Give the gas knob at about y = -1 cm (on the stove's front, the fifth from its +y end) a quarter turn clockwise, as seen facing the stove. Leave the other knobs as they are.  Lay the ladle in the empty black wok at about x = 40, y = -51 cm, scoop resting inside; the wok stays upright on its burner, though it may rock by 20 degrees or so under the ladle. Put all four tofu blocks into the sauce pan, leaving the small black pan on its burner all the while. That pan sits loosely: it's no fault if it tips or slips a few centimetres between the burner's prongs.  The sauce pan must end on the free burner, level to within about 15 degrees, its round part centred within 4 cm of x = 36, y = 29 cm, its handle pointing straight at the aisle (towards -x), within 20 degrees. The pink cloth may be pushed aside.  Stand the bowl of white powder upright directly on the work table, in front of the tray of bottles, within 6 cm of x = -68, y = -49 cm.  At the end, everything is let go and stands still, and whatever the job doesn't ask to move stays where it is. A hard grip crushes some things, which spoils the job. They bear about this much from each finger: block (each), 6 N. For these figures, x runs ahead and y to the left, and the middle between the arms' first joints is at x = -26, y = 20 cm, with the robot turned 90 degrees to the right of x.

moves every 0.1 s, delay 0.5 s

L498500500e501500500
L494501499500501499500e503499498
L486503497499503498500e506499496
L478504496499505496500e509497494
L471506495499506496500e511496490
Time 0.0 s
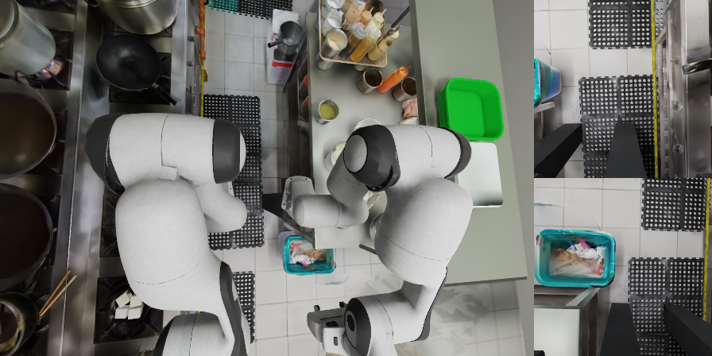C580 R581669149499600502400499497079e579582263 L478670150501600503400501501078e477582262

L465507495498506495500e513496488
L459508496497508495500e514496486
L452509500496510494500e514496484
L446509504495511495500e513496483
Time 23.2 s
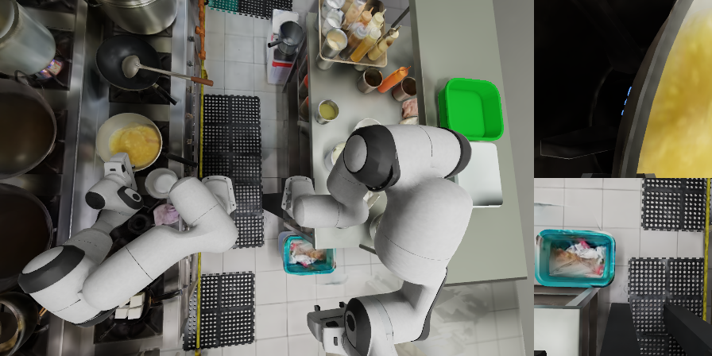C580 R581669149499600502400499497078e579582263 L374761279499585553499447585007e409639190

L503483499517505498492
L503467502511503498491
L498448506507501499491
L498444506503500500488
L500452506503500499486
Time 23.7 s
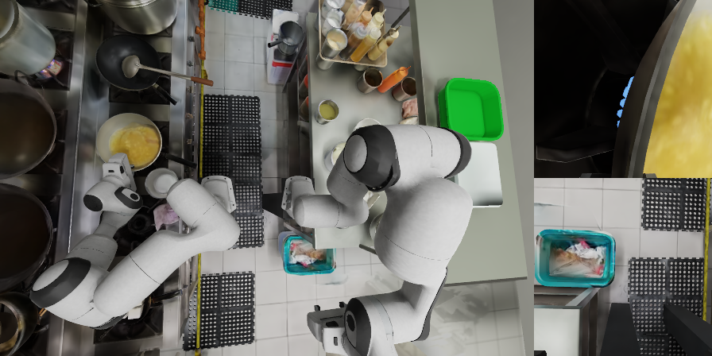C580 R581669149499600502400499497078e579582263 L374761279502581559500441581008e413645182

L500475503503499500486
L502489501502499500486
L501494503
L499492505
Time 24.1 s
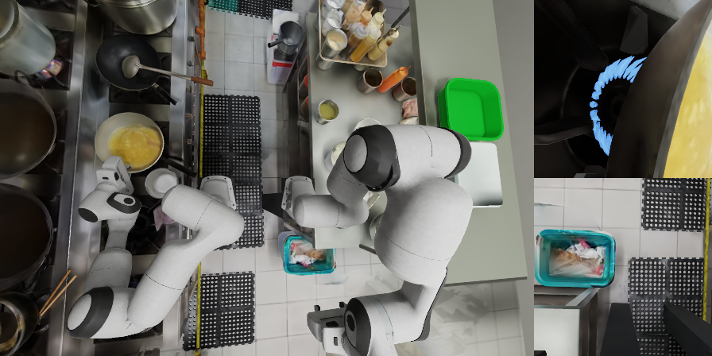C580 R581669149499600502400499497078e579582263 L374749278506572569502431572013e426652167

L499492505
L499492504
L500494503
L500497501
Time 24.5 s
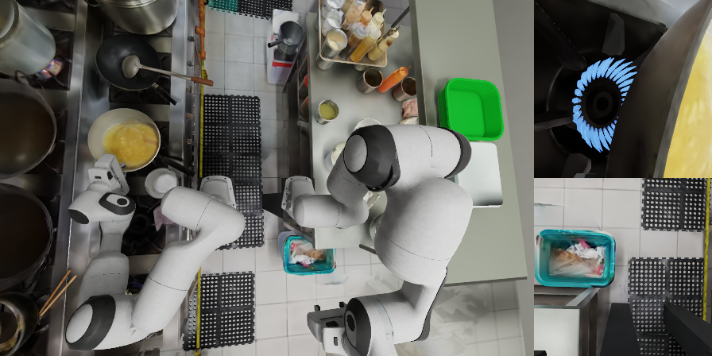C580 R581669149499600502400499497078e579582263 L375742278507572570502430572013e429648165

hold
hold
hold
hold
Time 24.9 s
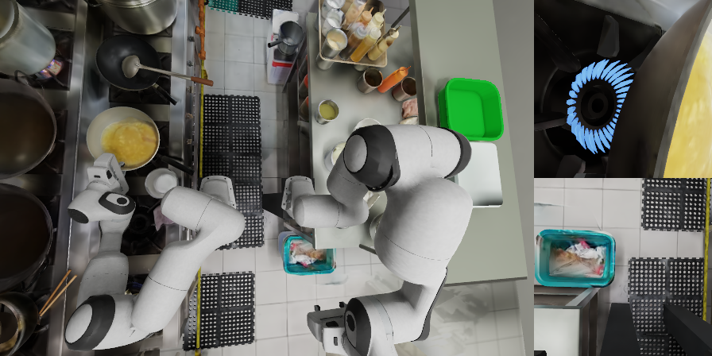C580 R581669149499600502400499497078e579582263 L374740279506571570502430571013e429647165

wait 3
L501500488
L503500475500498500490
L504500464
L506500463500498500490
L506500467500498500490
L504499470500498500490
L504499468500498499490
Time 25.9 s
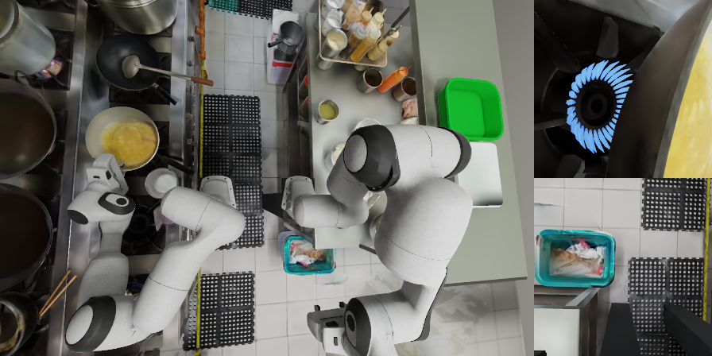C580 R581669149499600502400499497078e579582263 L374740277505571571501429571013e431647164

L505500466499498499490
L505500466
L506500468500498499490
L505500468500498499490
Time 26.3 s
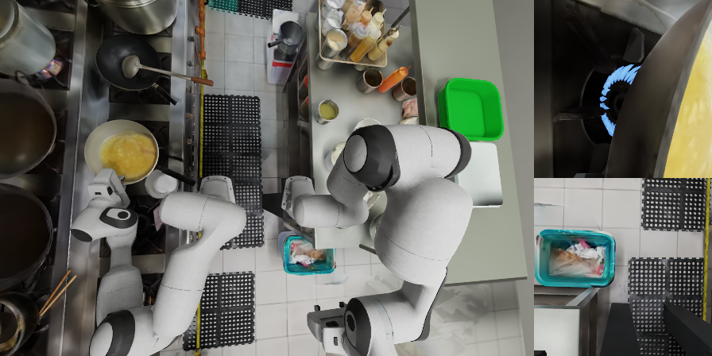C580 R581669149499600502400499497078e579582263 L375740262502570571499429570013e444647157

L504500467500498500490
L505500467500498499490
L505500467
L505500467499499499490e520492499
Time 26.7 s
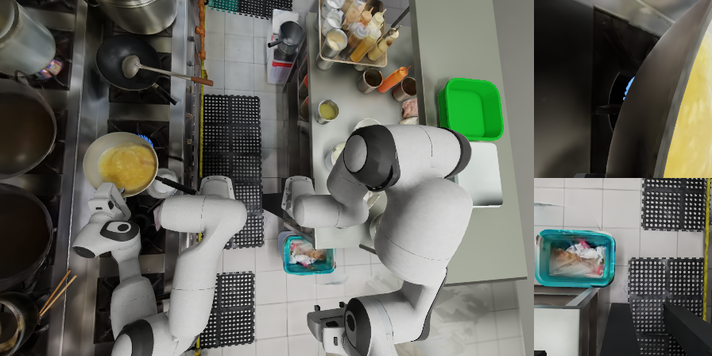C580 R581669149499600502400499497078e579582263 L377740248499571571496429571013e456646152

L505500467499498499490e519492500
L505500468500498499490
L505500468501498499490
L505501466
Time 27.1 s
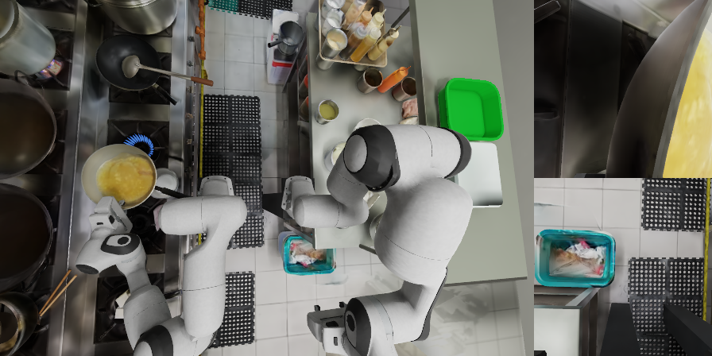C580 R581669149499600502400499497078e579582263 L378740234496570571493429570013e467645150

L504501467500498499490
L505501468
L505501468500499499490
L505500466500498499490
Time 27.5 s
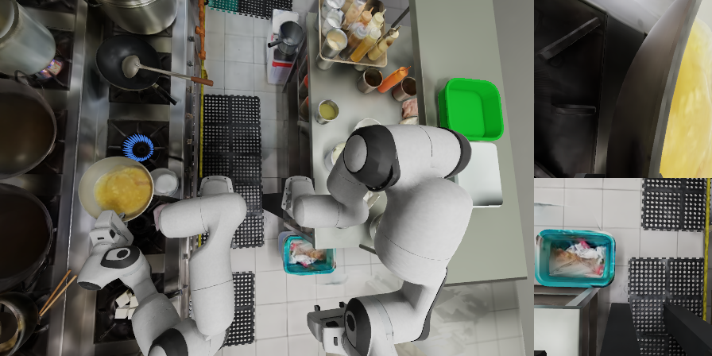C580 R581669149499600502400499497078e579582263 L379740219493571571490429570014e477643150

L504499466501497499490
L505500467
L504500468501499499490e506495502
L504502468500498499490e504496501
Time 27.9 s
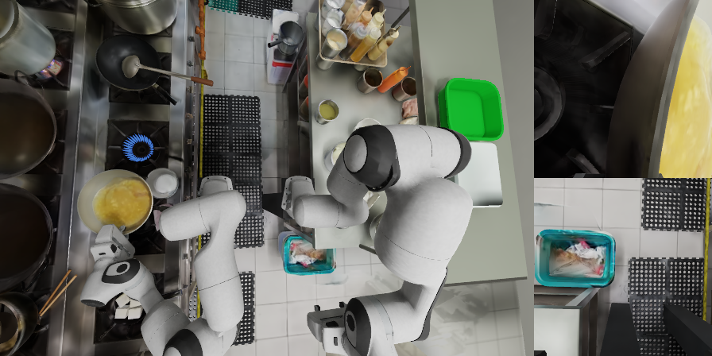C580 R581669149499600502400499497078e579582263 L380740207491571570489429570014e484643150

L504504468
L506514473500499498490
L504524479
L501532491
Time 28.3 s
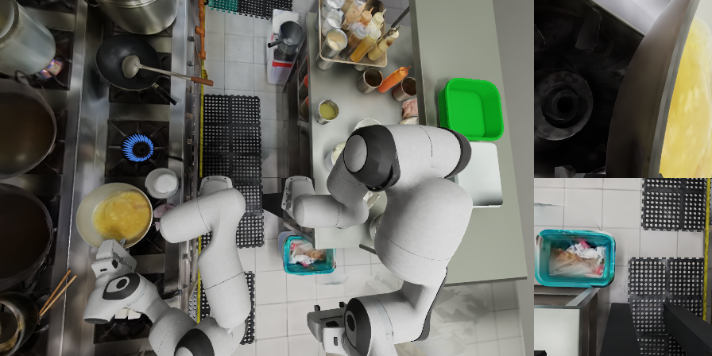C580 R581669149499600502400499497078e579582263 L382740191488570570486429569014e489643151

L500531498
L500521499
L501516498
L502514498
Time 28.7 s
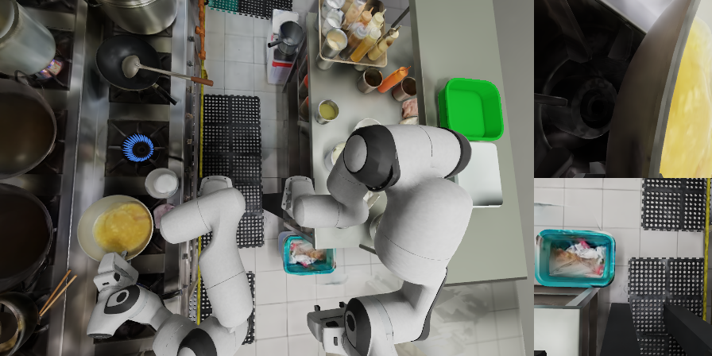C580 R581669149499600502400499497078e579582263 L383743181486571569484430569014e490643151

L502516499
L501514500
L502509499
L502508499
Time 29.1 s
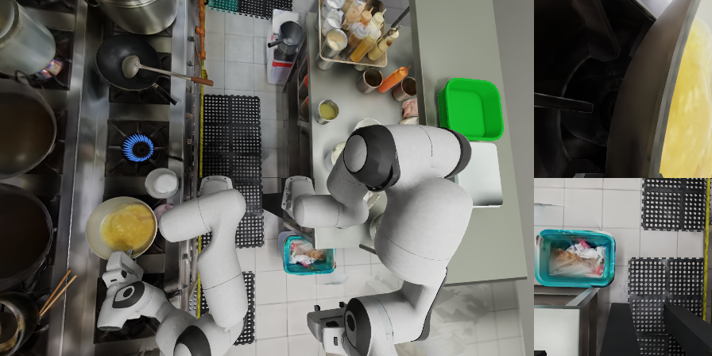C580 R581669149499600502400499497078e579582263 L383754179486571569484429569014e487650150

L502508500499500498490
L502509499e493499499
L502509499
L503507499
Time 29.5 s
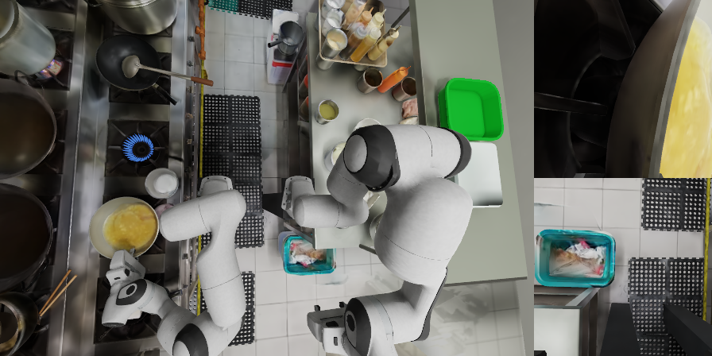C580 R581669149499600502400499497078e579582263 L382758180486571569484429569014e486653149

L504505498
L504504499
L504504499
L504504499
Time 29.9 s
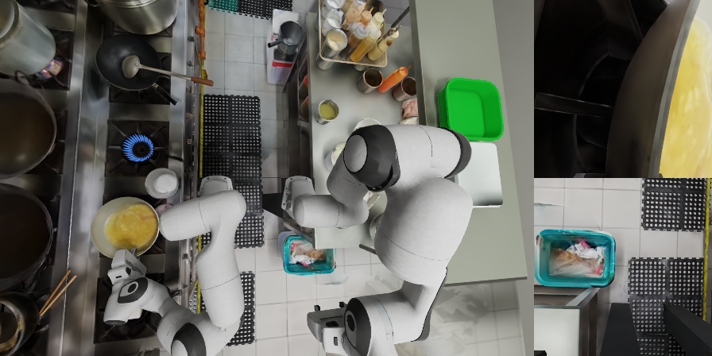C580 R581669149499600502400499497078e579582263 L382761180486571569483430569014e485654149

L504504499
L503503500
L502501500
hold
hold
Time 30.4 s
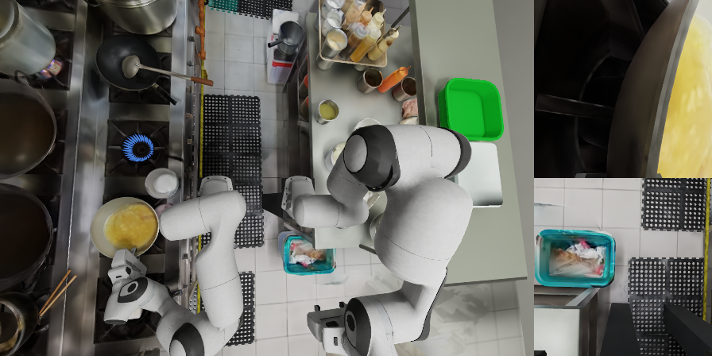C580 R581669149499600502400499497078e579582263 L382762180486571569482430569013e484654149

hold
hold
hold
hold
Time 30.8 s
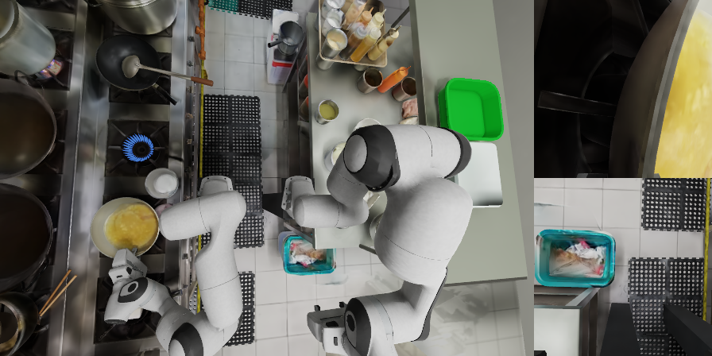C580 R581669149499600502400499497078e579582263 L383762180487571569482430569011e484654149

L500500500499500500531
L500500500499500500531
L500500500500500500528
L499502498500499500506
L499502499
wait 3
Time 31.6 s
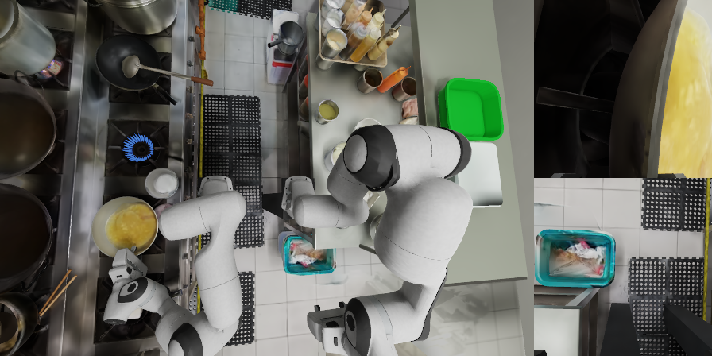C580 R581669149499600502400499497078e579582263 L383762180488572569483430570039e484653149

hold
L503486490495499500500
L505471481490497499500
L509455472486495497500
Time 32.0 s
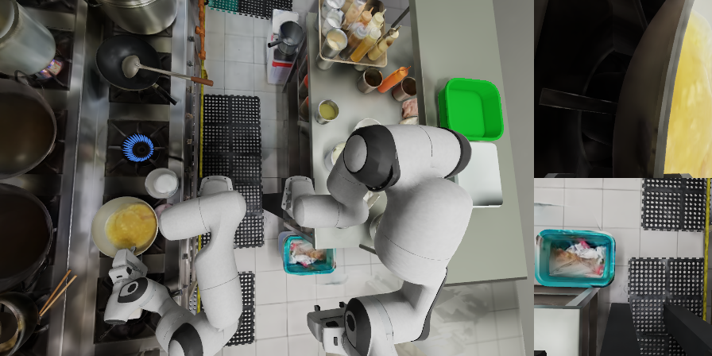C580 R581669149499600502400499497078e579582263 L383762179487572569482430569041e484652149

L510452471485494496500
L506464471486491495500
L503474473488489494500
L499484474490487494500
L497487474491486493500
L497489473491486492500
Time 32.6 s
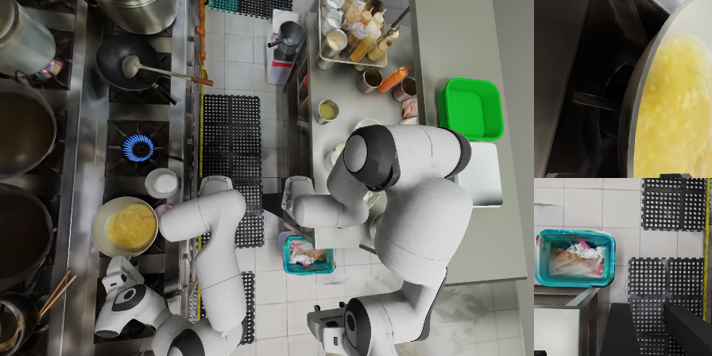C580 R581669149499600502400499497078e579582263 L385750170485581556477442578041e487640151

L497489473491486492500e477472513
L496488473490486493500e476473514
L497488474490486493500
L497488473491485492500
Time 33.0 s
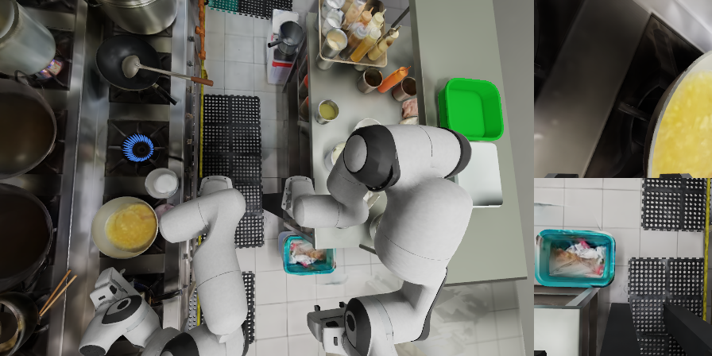C580 R581669149499600502400499497078e579582263 L385740158484591539458458581041e486624157

L498490473492486493500
L498494484495492496500
L499495488495493496500
L500495487495492495500
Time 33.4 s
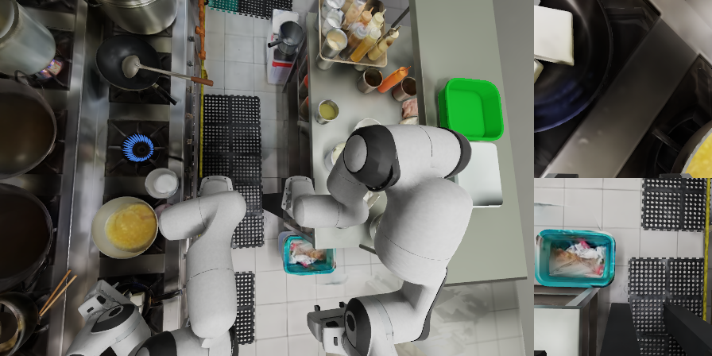C580 R581669149499600502400499497078e579582263 L384735146487596524438474574041e479614161

L499492483494493495500
L497493489496495496500
L499496492497495498500
L500497492497496498500
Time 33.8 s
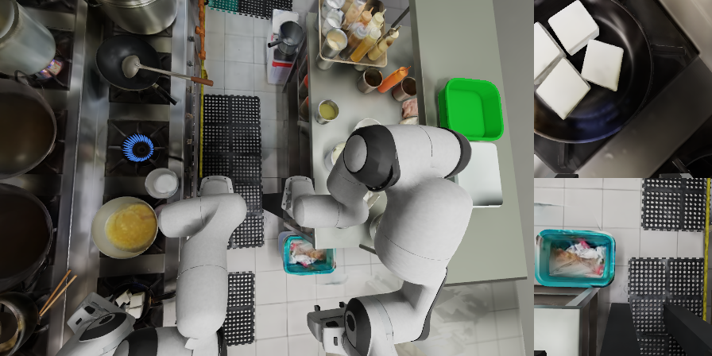C580 R581669149499600502400499497078e579582263 L383731138492599512425486564041e472608165

L500496492497496498500
L499496493497496497500
L499496493498497497500
L499496493498497498500
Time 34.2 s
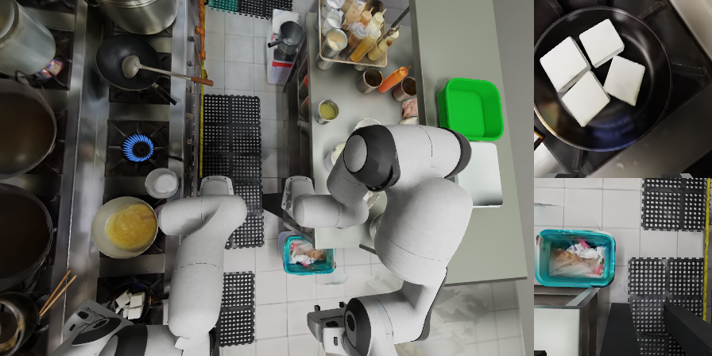C580 R581669149499600502400499497078e579582263 L382729132496600505418494557041e469606167

L500497496
hold
hold
hold
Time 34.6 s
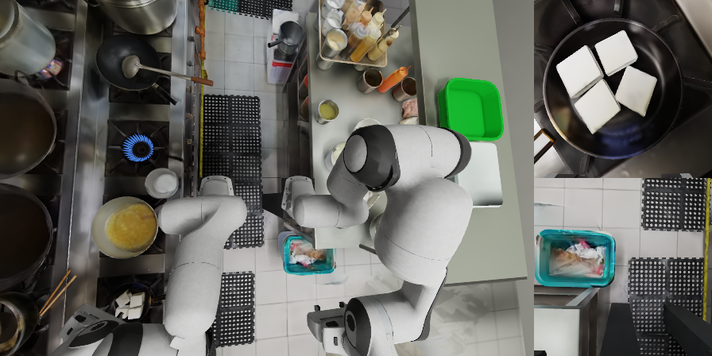C580 R581669149499600502400499497078e579582263 L382728129499600502415498553041e467605168

hold
hold
hold
hold
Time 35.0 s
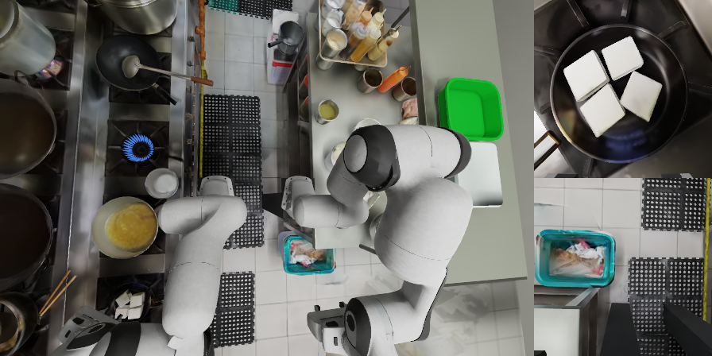C580 R581669149499600502400499497078e579582263 L382727128500600501414499551041e466605168

hold
R489497510500506500467
R478494519500512500467
R477494521499511500481
R479495520499510500500
R478496520500513500507
R475494521500512500500
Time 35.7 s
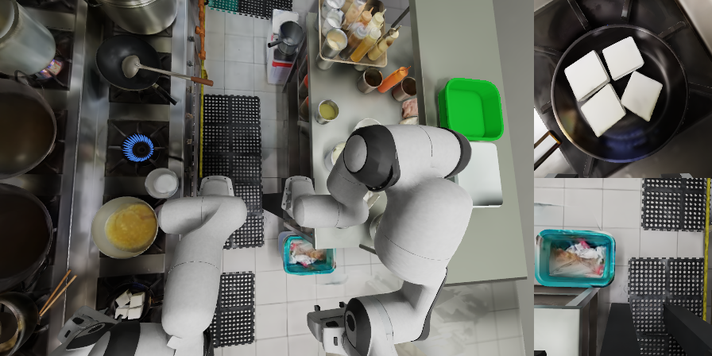C580 R581669149499600502400499499071e580583264 L382727128500600500414500551041e466605169

R476493522500511500500
R477495523500513501500
R477495520500512501500
R476494521500512500500
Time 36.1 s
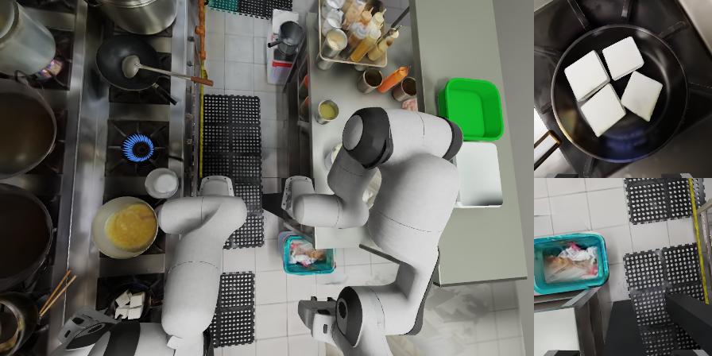C580 R572667157500600501401500516045e583587273 L382727128500600500414500551041e466605169

R476495522500513500500
R476495521500512500500
R478495522499512500500
R477494522500513500500
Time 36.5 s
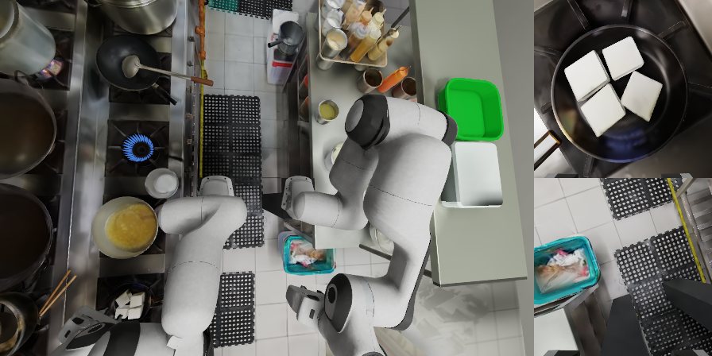C580 R562664166500600501406499534045e588593281 L382727128500600500414500551041e466605169

R477495521500511500500
R478495523500511500500
R478496525500513500500
R479496525500512500500
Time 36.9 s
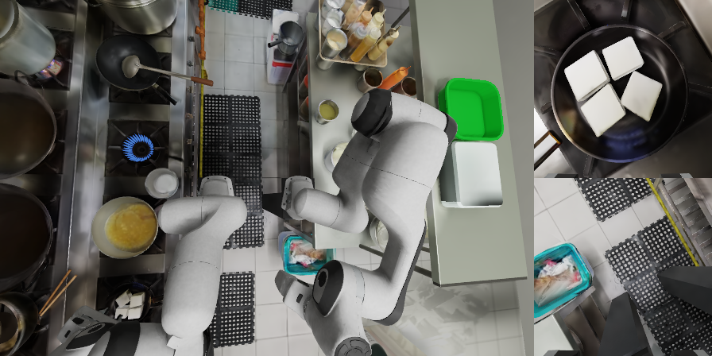C580 R552662175500600501414500551045e596599286 L382727128500600500414500551041e466605169

R481497526500512500500
R481498527500512500500
R481498528500512500500
R483499529499511500500
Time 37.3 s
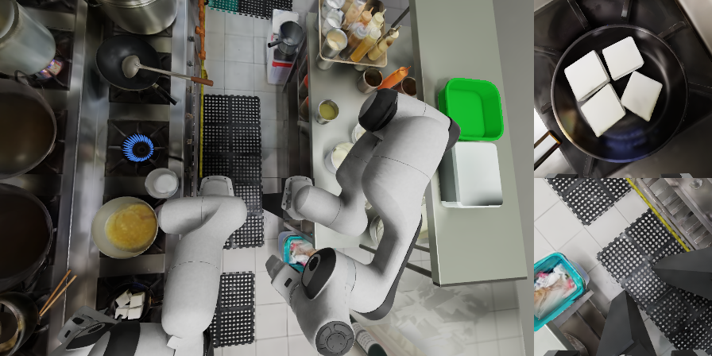C580 R543660184500600501425500566045e603602287 L382727128500600500414500551041e466605169

R484500530500512500500
R485501531500511501500
R487502532500511501500e516511498
R488503532500511500500e515511498
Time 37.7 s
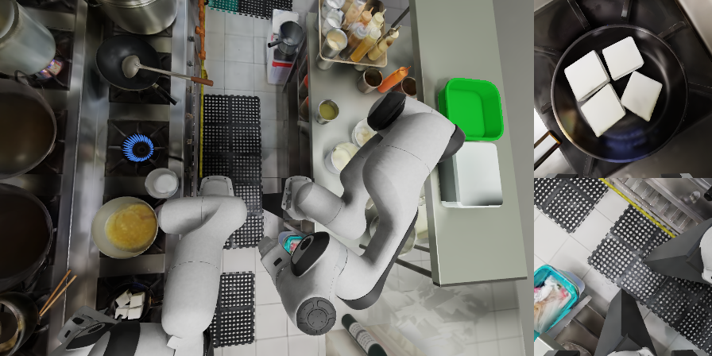C580 R533658196501600500441500580045e613606286 L382727128500600500414500551041e466605169

R489503532500510499500
R489504532500510500500
R490504533500510501500
R492505533500509500500
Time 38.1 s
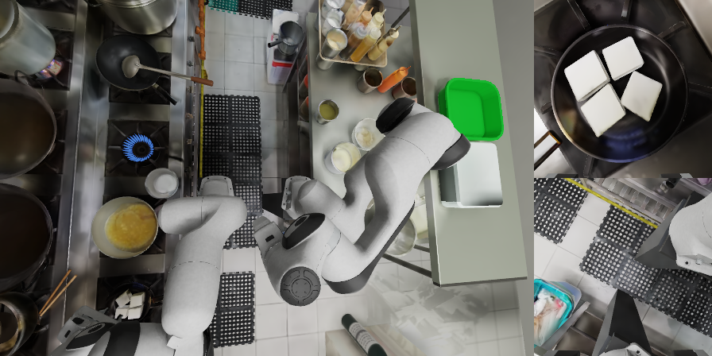C580 R527658209500600500455500589045e620610284 L382727128500600500414500551041e466605169

R494506533500509500500
R494506533500509500500
R494506533500508500500
R495506533500508500500
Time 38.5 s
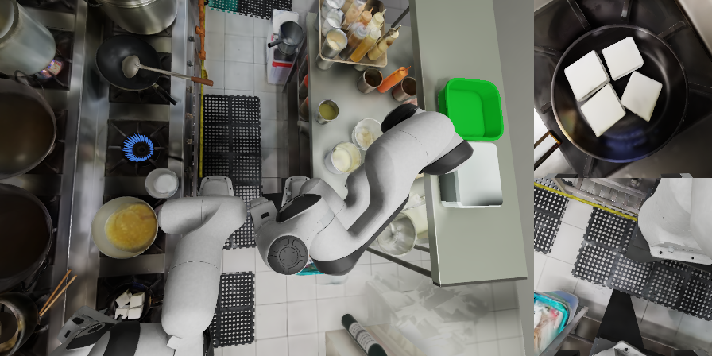C580 R523660220500600500468500595045e626612282 L382727128500600500414500551041e466605169

R494507534500509500500e508504495
R494506533500508500500e506503495
R493507532499508500500
R492508532500509500500
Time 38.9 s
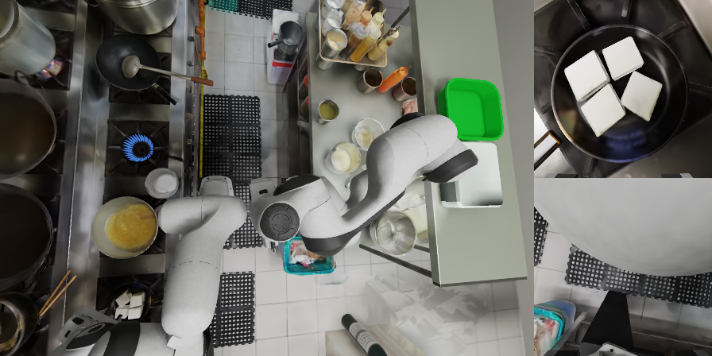C580 R521662234500600500481500598045e632615277 L382727128500600500414500551041e466605169

R492509533500509500500
R491509532500508500500
R489510531500508501500
R488511531500508500500
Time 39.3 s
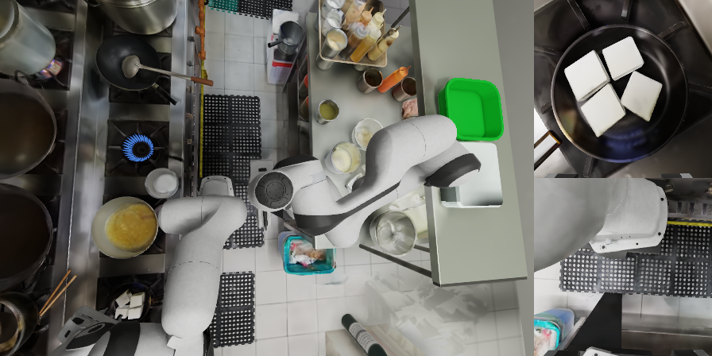C580 R519664248501600500494500600045e635615274 L382727128500600500414500551041e466605169

R485513528499507500500
R482514528499508500500
R482514526500507500500
R480516522500506500500
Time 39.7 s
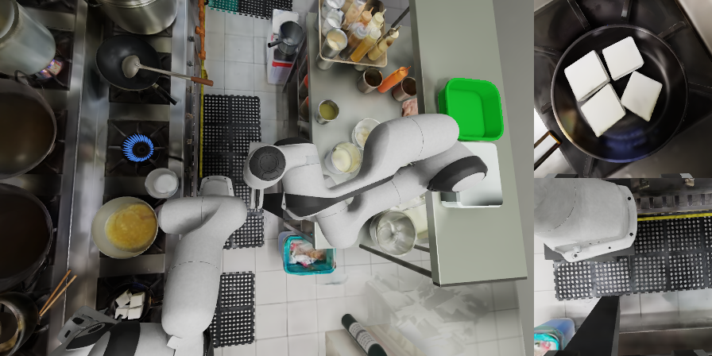C580 R516668261500600499507501600045e635612271 L382727128500600500414500551041e466605169

R477517521499507501500
R477518520499506500500
R475518517499505500500
R473519513499505500500e464489514
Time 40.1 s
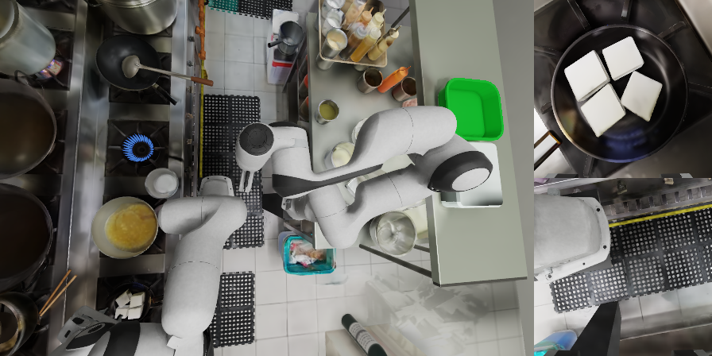C580 R510673273500600498519502598045e629606271 L382727128500600500414500551041e466605169

R473520513499504500500
R473520510499503500500
R471520507498503501500
R472521505498503501500
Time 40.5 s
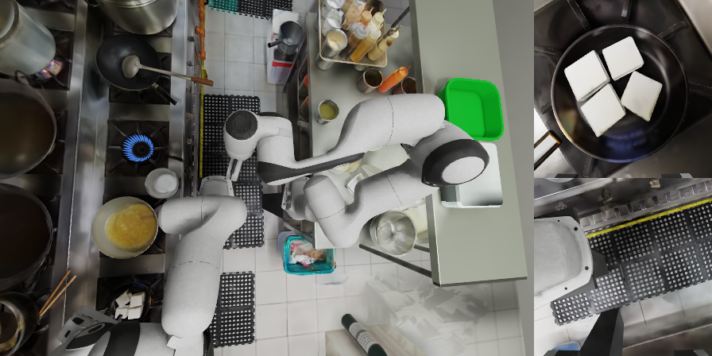C580 R502680281499600497528503596045e618600274 L382727128500600500414500551041e466605169

R471521503498503500500
R470521502
R471520500499501500500
R471520499499501501500
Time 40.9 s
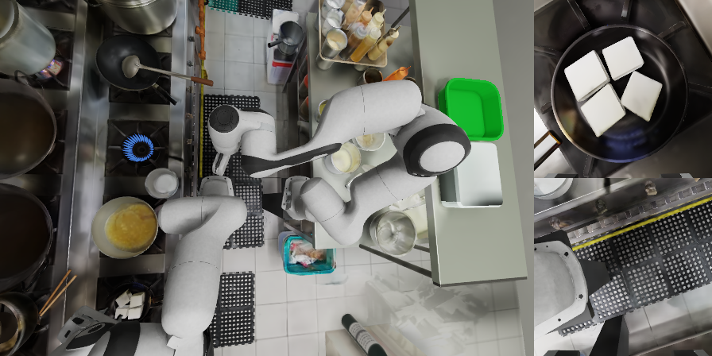C580 R491688286498600495533505594045e604596279 L382727128500600500414500551041e466605169

R472521499498501501500
R472521499
R470521497498501501500e467513511
R470520498
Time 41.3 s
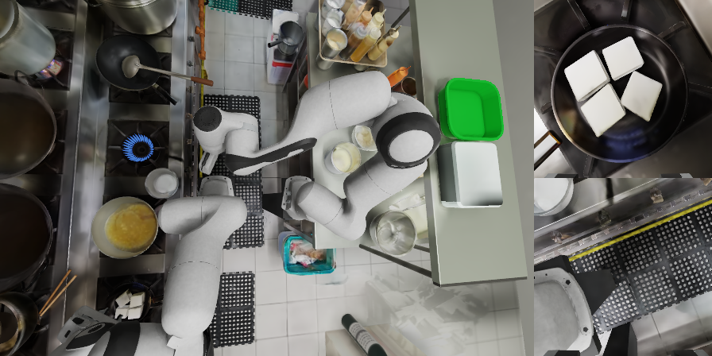C580 R480696286498600493536507593045e589595283 L382727128500600500414500551041e466605169

R472520498498501501500
R471520497
R470521499499501501500
R472521499499501501500
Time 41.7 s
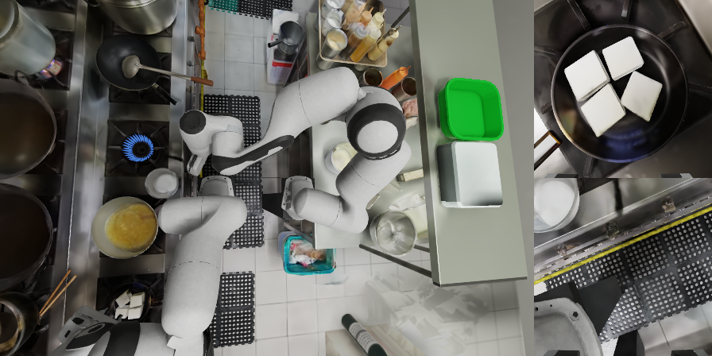C580 R468704285497599491537510592045e576599288 L382727128500600500414500551041e466605169

R471521497498501501500
R471521498
R471520498499501500500
R471520498499501500500
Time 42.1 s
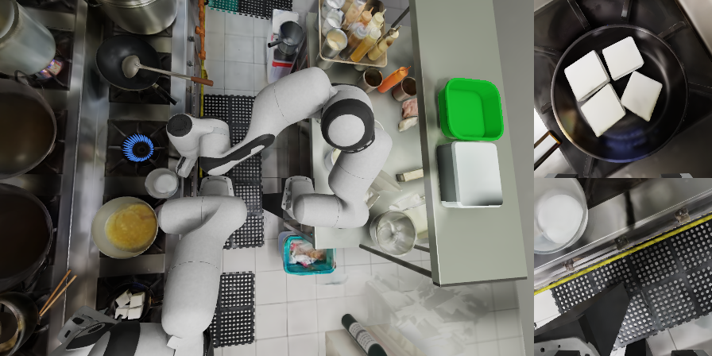C580 R455713284495599488538513592045e562607293 L382727128500600500414500551041e466605169

R471520499499501500500
R472521499499501501500
R471521497498501501500
R471519498
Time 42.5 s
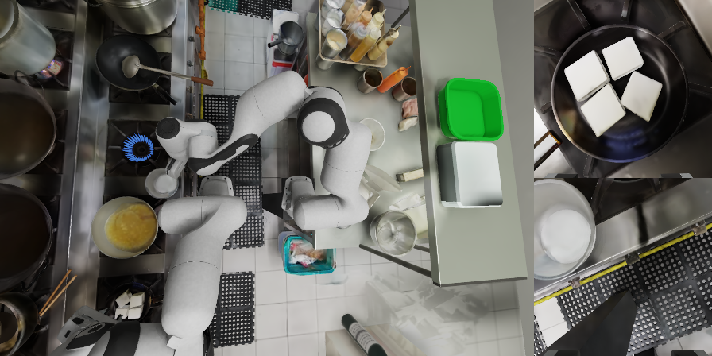C580 R445721283494599486539515591045e553615296 L382727128500600500414500551041e466605169

R474518499
R483512499
R486509499499500500500
R488507501
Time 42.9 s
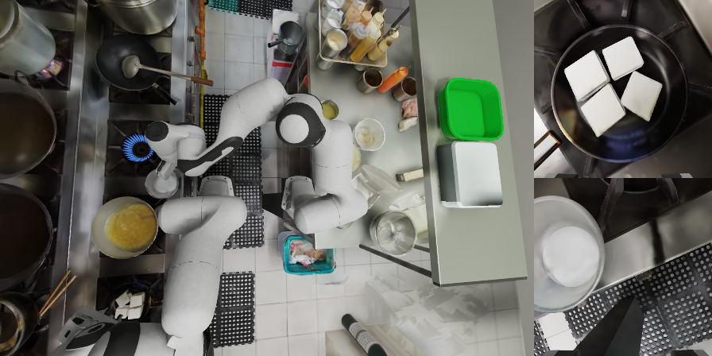C580 R434729281493598484540518590045e543624296 L382727128500600500414500551041e466605169

R487510500
R489508498
R491505499500500500500
R493504501
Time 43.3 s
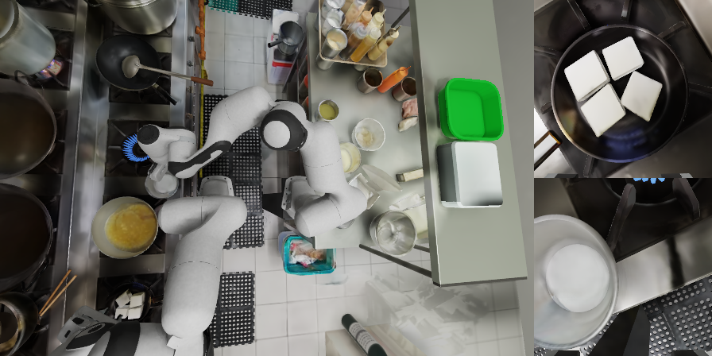C580 R425735280492598483540519590045e535633295 L382727128500600500414500551041e466605169

R494505501
R494505500499501500500
R493505499
R495504500
